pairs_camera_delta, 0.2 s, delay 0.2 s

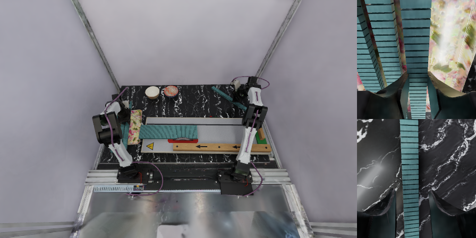R 451 -162 1203, -32 -2 95, 71 -67 22, 47. L -367 28 1093, -1 30 95, 100 -7 3, 26. Camera 979, -2 -54 -84

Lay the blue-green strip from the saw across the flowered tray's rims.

R: grip=+1 | L: position x=+2 y=+14 z=+21 rotation rx=+0.0 ry=+0.2 rz=+0.5 grip=-14
